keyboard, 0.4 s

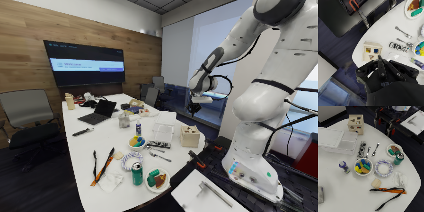R 271 353 779, 0 100 4, -99 0 -12, 0. Camera 650, 1 34 94, 100 -2 0

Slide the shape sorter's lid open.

> d23 f37 w17 k2 e5
